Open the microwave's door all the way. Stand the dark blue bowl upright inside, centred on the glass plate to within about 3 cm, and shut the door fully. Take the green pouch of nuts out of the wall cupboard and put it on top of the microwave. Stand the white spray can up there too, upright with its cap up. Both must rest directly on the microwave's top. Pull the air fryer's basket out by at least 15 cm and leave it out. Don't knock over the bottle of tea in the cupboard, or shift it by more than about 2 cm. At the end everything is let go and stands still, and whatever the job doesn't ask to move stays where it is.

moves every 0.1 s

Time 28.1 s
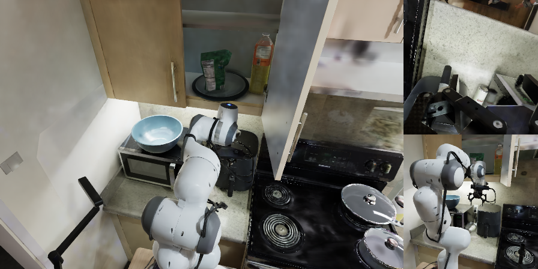C538 R517710452493600498400493495088e482645340

R492505505502500499474
R484510509504501498474
R463522519508502495478
R451529526510503493488
R442535531512503492500
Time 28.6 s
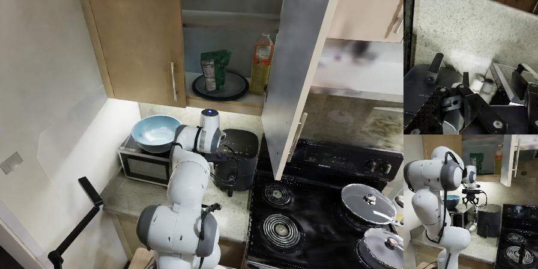C538 R500719461501600509400501498062e480646337

R444536531512503492500
R445535531513503492500
R445534531513503491500
R445532532513506497500
R445530531512509503500
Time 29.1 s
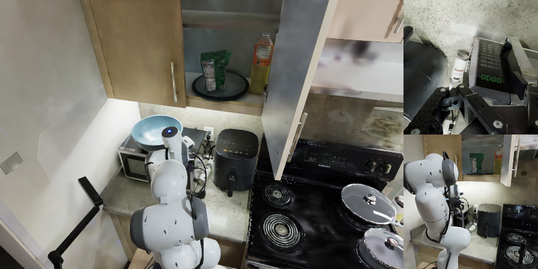C538 R470737477512594531401510507062e476645342

R452526527512512513500
R455523523512514519500
R475525518508508514500
R486528515503503506500
R497521513
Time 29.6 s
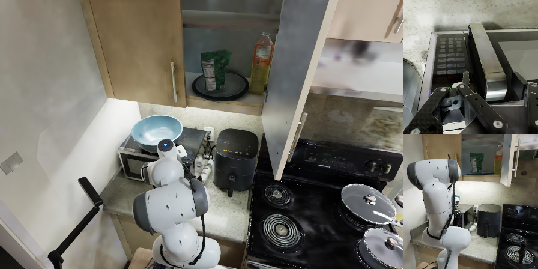C538 R455750487498590543403488522062e475643355

R499512510
R500504503500500499460
R499501501500500499460
R500500501500500500460
R501500501500500500460
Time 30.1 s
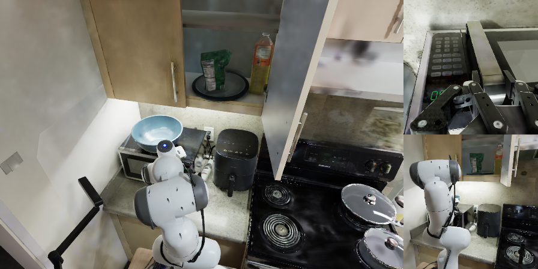C538 R453752489498590543403488522036e475643359

R504501500500501500462
R506502500500501500466
R506502500500501500466
R506502500500501500466
R506502500
R506502500
R502501494499502500490
R499500488498503499490
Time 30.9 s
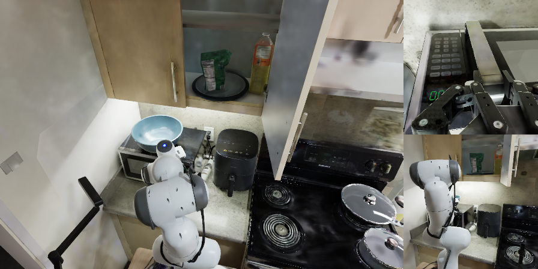C538 R453752488498590543403488522034e474643357

R491500472496504499490
R485500461495505499490
R479500455495505500490
R477500456496505500490
R480500463496504501490
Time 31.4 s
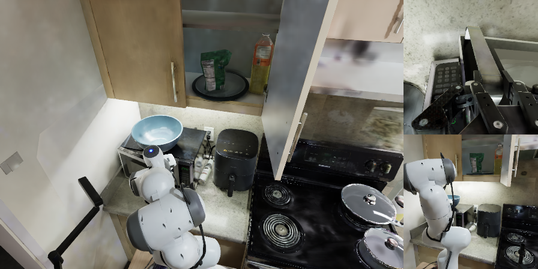C538 R442752469502593536406489532034e473645344

R482500469496502500490
R500500500500500500490
R500500500
R505500509
hold
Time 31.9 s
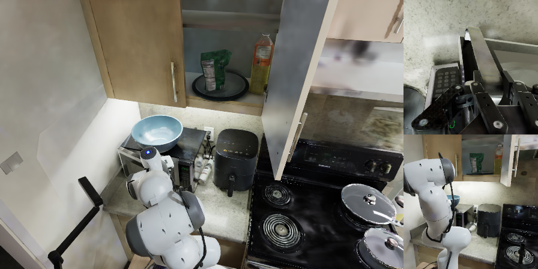C538 R441752467502594535406489532034e472646341

R498500499
hold
hold
R499500500500500500525
R499500500500500500525
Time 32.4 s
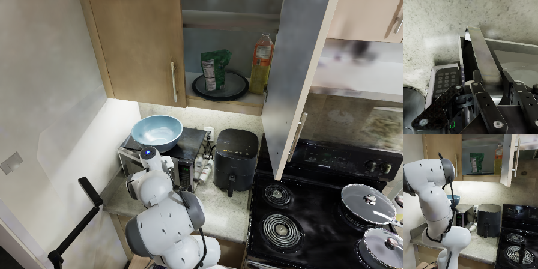C538 R441752467502594535406490532038e473646340

R499490499500499499525
R500481499500498499517
R504462500501495498507
R506453501501492498500
R514464519501492498462
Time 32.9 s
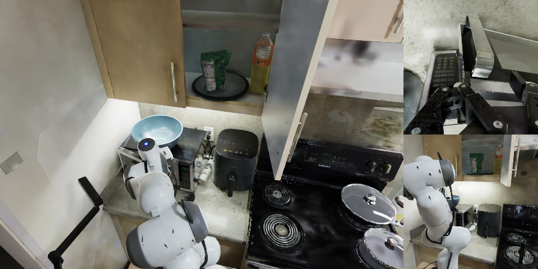C538 R442736468502593538403492524057e475647336

R519482536501492498462
R525500553501492497465
R525503555501492498476
R515515534501494498486
R507527515501497499500
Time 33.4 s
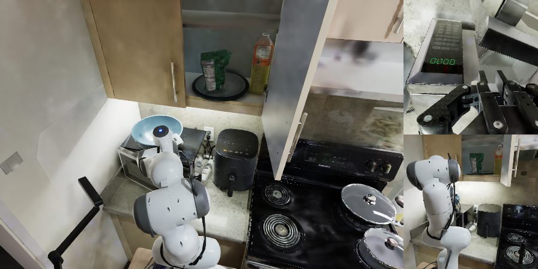C538 R452739489500592539401495511020e476643353

R490528495500498501500
R482520488
R472508483498498504500
R466503480498498504500
R463499481497495504500
